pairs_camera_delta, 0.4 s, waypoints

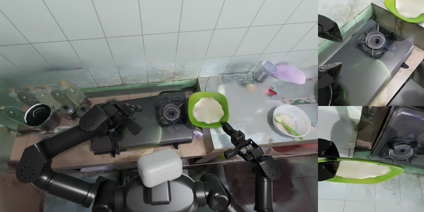R 396 109 1107, -38 -55 74, -22 -72 -65, 4. L -120 46 983, 31 9 95, -63 76 13, 44. Camera 1406, 0 -41 -91

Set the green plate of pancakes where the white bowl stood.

R: position x=+157 y=+37 z=+46 rotation rx=-0.7 ry=+5.7 rz=+12.8 grip=-4 | L: rotation rx=+0.0 ry=+0.1 rz=+0.0
